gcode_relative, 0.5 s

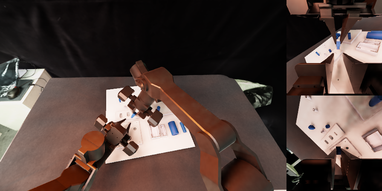R 408 4 94, 7 34 -94, -57 -76 -32, 9. L 369 40 79, 82 -47 -34, -57 -76 -32, 23. Camera 164 -24 556, 59 -2 -81, -2 -100 1

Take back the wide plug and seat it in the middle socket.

T1 G91 G1 X0.0 Y0.0 Z0.0 A0.0 B0.0 C0.0 S1.8
T2 G91 G1 X-6.7 Y4.5 Z3.0 A0.0 B0.0 C0.0 S23.1
